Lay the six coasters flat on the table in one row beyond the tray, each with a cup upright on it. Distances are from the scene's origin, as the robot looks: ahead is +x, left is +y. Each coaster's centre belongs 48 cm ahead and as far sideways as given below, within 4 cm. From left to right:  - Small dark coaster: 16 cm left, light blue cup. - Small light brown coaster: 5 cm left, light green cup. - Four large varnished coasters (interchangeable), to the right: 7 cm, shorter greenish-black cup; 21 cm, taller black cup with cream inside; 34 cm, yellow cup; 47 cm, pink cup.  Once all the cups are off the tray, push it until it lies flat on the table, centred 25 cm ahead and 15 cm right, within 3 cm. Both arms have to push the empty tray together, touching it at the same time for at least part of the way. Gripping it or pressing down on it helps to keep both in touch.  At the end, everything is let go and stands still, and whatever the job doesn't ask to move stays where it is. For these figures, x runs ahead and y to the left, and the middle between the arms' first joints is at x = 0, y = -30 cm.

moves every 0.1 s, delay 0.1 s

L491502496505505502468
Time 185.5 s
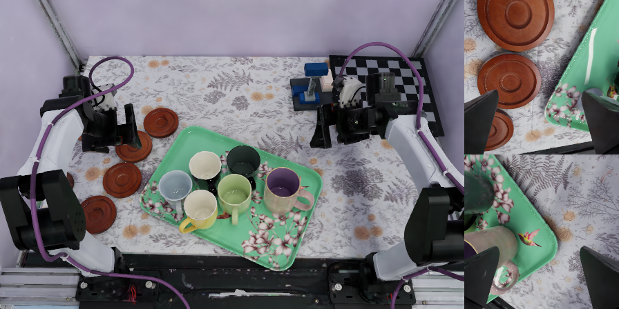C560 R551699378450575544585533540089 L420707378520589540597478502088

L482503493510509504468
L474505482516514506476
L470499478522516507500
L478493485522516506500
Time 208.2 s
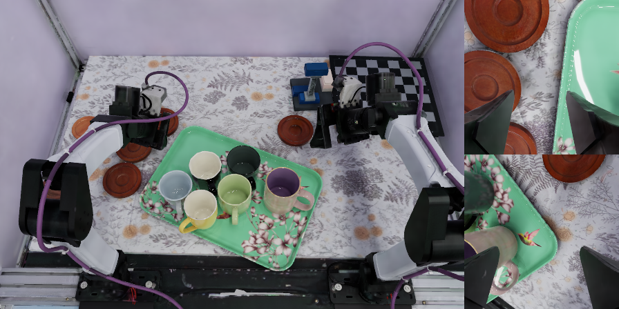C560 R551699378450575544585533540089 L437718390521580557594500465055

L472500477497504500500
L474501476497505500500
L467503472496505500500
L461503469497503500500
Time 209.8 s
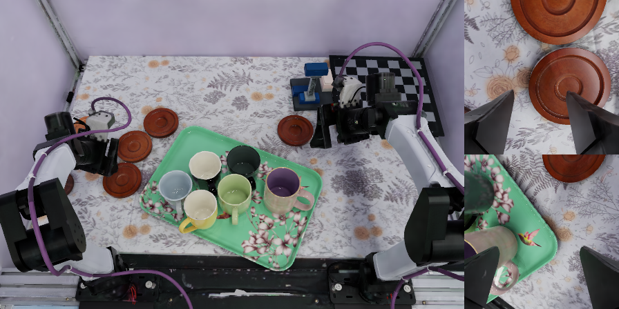C560 R551699378450575544585533540089 L406722372517583553595501468055

L501507497501502498500
L502507497501502498500
L502506497500502498500
L502503499500503498500
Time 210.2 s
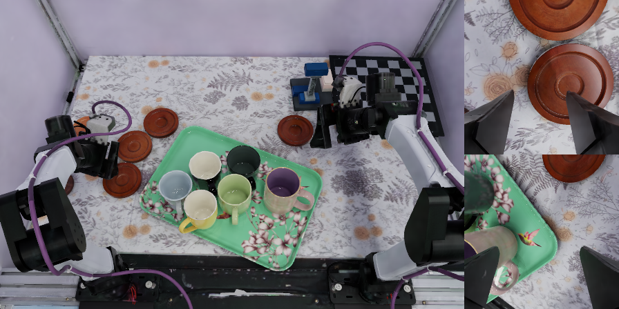C560 R551699378450575544585533540089 L405724372517583553595501468055

L502502499501503498500
L502502499500503498500
L502502499500502497500
L503502498500502498500
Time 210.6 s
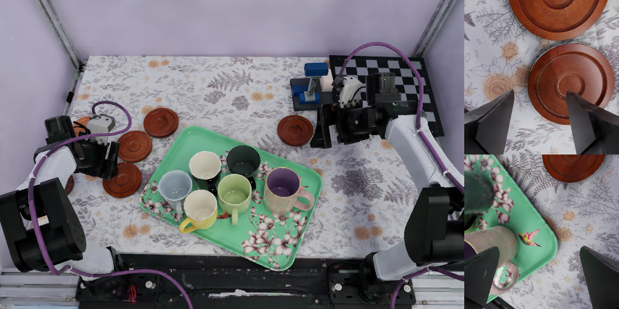C560 R551699378450575544585533540089 L405724372518583553594501467055

L503503498
L503503498
L502503498
L501502499
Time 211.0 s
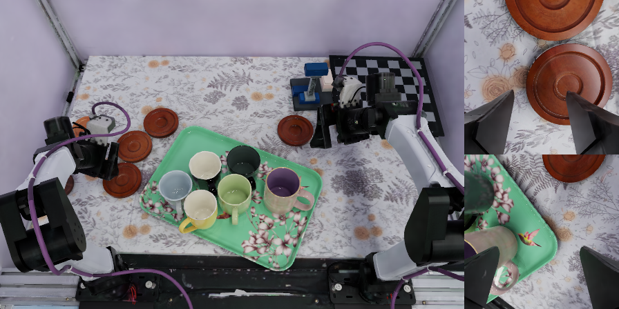C560 R551699378450575544585533540089 L406724372520582553594500466055

hold
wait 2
L499507501
L499513502
L498516502501500500500
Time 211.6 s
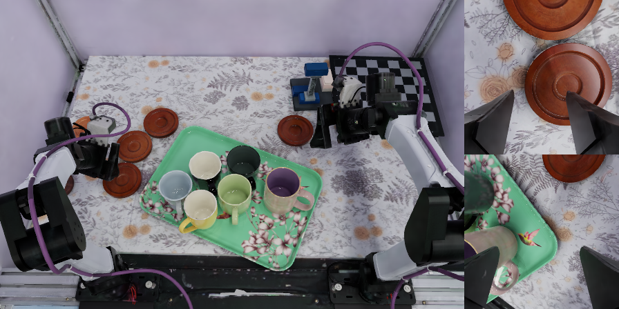C560 R551699378450575544585533540089 L406725371520583553594499466055

L498513503
L497508504503500501500
L497505505503500501500
L497505504
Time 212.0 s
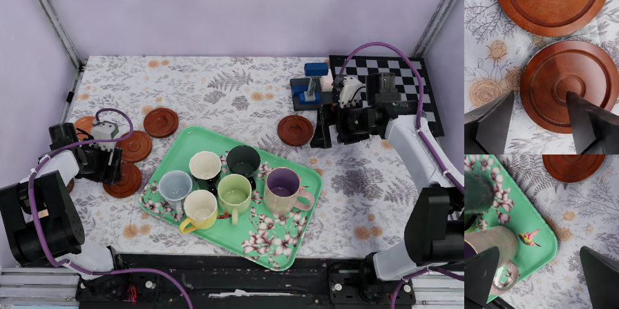C560 R551699378450575544585533540089 L406730371521583552594498465055

L498507503
L498507502
L498505502
L498502502
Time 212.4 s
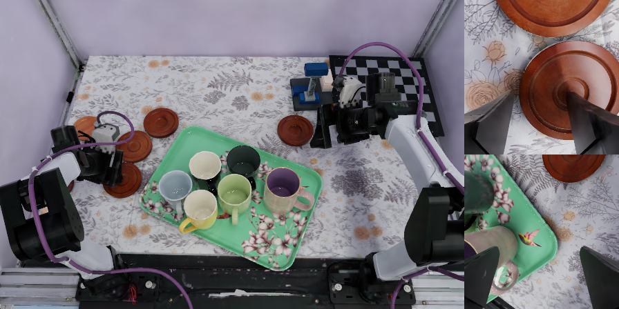C560 R551699378450575544585533540089 L406733371521583552594499465055

L498502501
L498502500
L498502500
L498502500
